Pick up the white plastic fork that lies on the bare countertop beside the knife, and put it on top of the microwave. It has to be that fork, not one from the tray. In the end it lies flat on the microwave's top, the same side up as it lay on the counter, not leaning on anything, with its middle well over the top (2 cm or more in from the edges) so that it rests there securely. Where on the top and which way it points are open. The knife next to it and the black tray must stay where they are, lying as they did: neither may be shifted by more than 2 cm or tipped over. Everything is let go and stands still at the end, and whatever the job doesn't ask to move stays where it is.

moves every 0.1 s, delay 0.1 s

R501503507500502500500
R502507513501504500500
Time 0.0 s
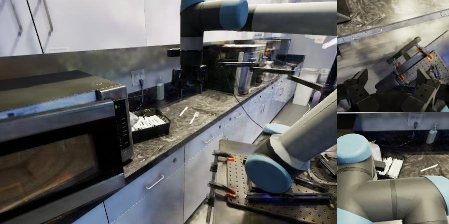C525 R520555399501600500584499554085

R505515529502510500500
R508523543503515500500
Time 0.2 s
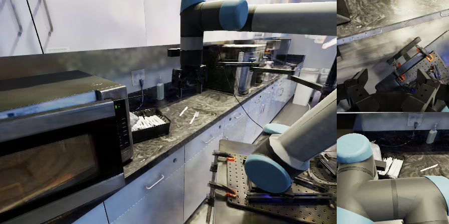C525 R520555400501600500585499553085

R511532562505522500500
R513539576506527500500
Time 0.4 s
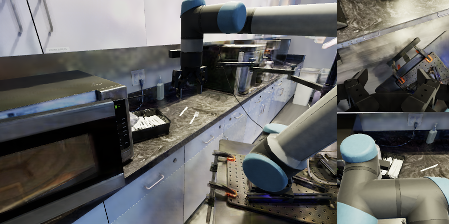C525 R520557405501600502588499548085

R515544587507532501500
R517547593508536501500
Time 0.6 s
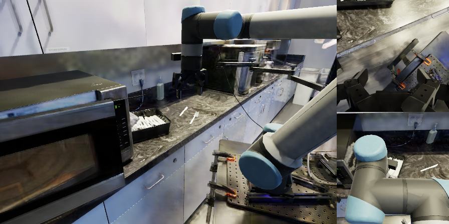C525 R522561414501600504592498538085

R518549596508538501500
R519550598508540501500
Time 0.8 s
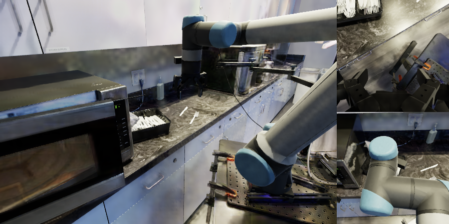C525 R523566425501600507597497524085

R519550598508540501500
R519551598508540501500
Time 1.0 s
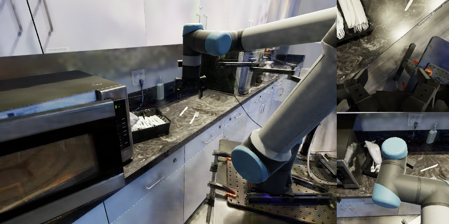C525 R525572437502599511600497508085

R519551598508537500500
R519551598507535500500
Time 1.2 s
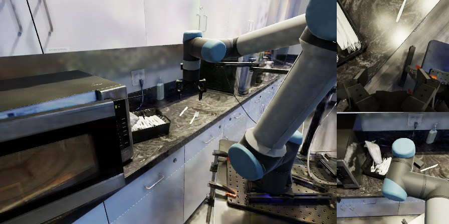C525 R527578449503599514600498491085

R519551595506530500500
R519551592505525500500
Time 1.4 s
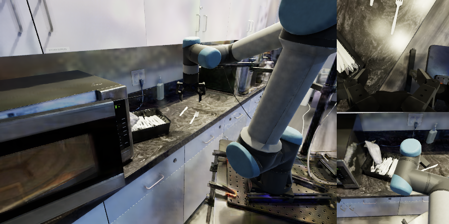C525 R529584461506599516597498477085

R517547582504518500500
R515544573502512500500
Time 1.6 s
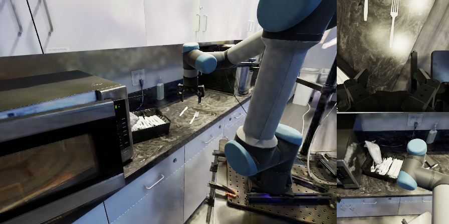C525 R532589472507598518594499466085

R513537558501507500500
R511532546500504500500
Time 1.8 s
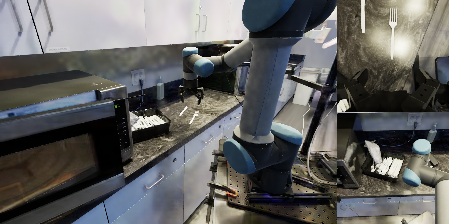C525 R533595481508598519592500460085

R508522530
R505515518
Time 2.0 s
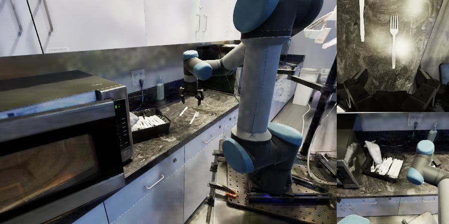C525 R535599487509598519591500459085

R503509510
R501505505
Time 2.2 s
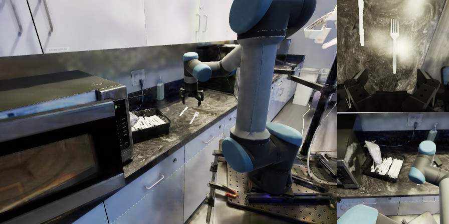C525 R536600490509598519591500458085

R501503502
R500502501
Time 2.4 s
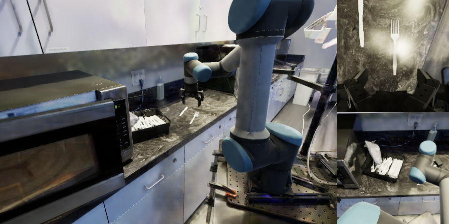C525 R536601490509598519591500458085

hold
hold
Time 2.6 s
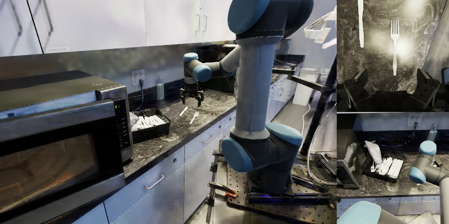C525 R536601491509598519591500458085

hold
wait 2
R503505504501500500460
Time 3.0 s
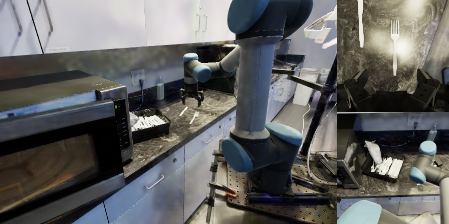C525 R536602491509598518591500458085

R507511510501500500460
R513527520500500500460
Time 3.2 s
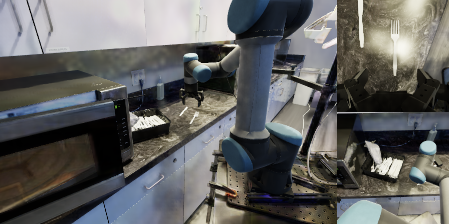C525 R536602491509598519591500458085

R519541528
R520553529500500500460
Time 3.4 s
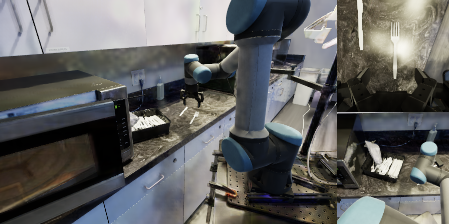C525 R537604493509598519591500458069

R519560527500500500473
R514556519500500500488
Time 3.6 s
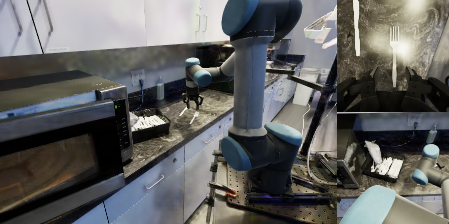C525 R539610497509598519591500458046

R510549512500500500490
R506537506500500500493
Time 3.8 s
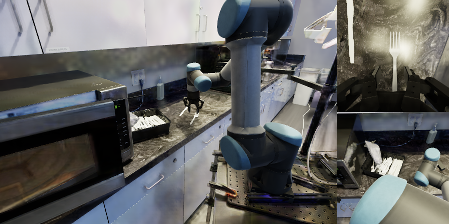C525 R541617500509598519591500458039

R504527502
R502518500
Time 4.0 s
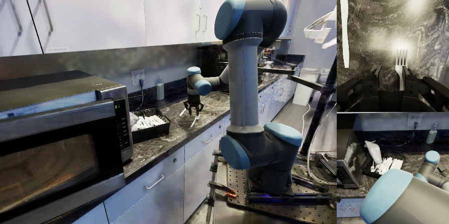C525 R542621501509598519591500458035

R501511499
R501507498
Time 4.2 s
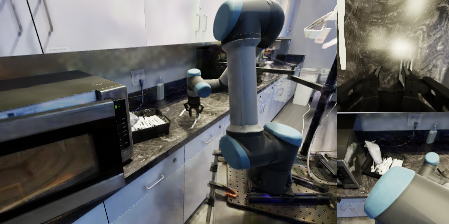C525 R542624502509598519591500458035

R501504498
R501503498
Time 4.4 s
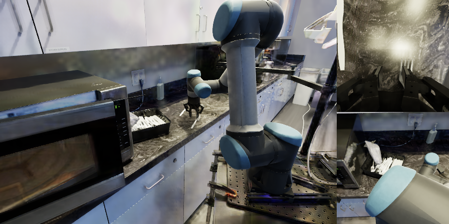C525 R542625502509598519591500458035

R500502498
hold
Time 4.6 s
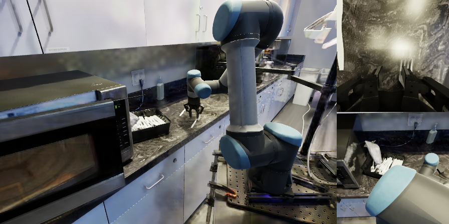C525 R543625501509598519591500458035

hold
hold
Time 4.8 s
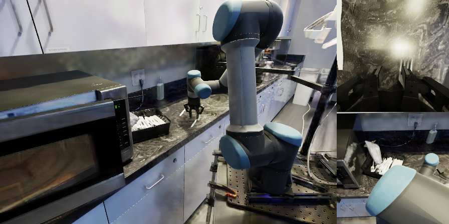C525 R543625501509598519591500458035

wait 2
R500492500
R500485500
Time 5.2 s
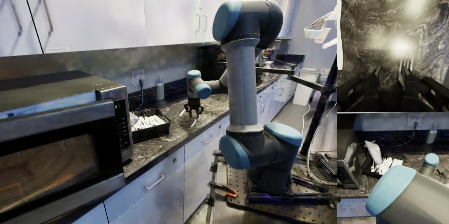C525 R543625501509598519591500458035

R500472494
R500461488
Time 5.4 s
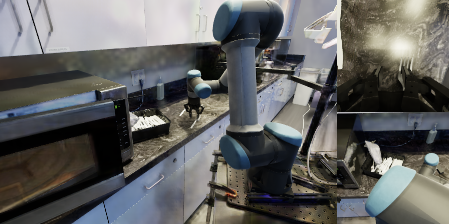C525 R543624501509598519591500458035

R500466473500501500500
R500475460
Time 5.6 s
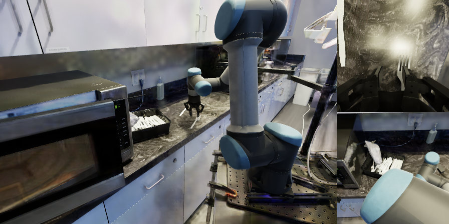C525 R543621499509598519591500458035

R500496459
R500514463500502500500
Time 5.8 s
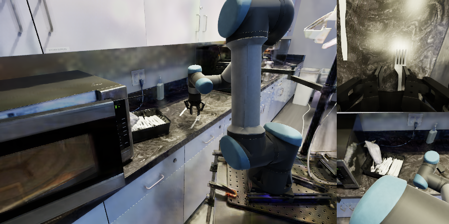C525 R543617495509598518591500457035

R500522474
R500525484
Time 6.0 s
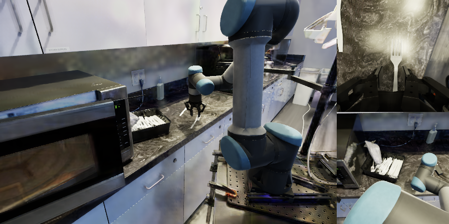C525 R543618490509598518590500457035

R500521492
R500517496
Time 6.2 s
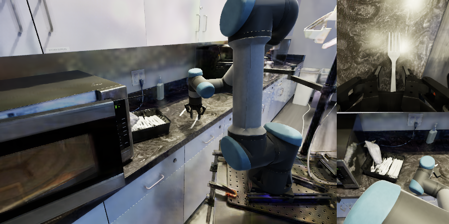C525 R543621488509598518590500456035

R500511498
R500507499
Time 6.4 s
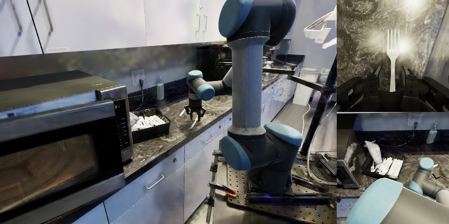C525 R542624487509598518590500456035

R500503500
hold
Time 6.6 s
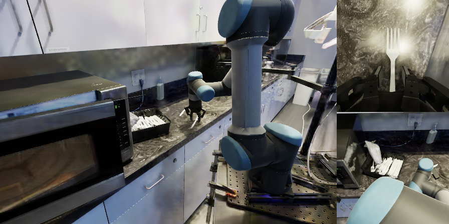C525 R542625487509598518590500456035

hold
hold
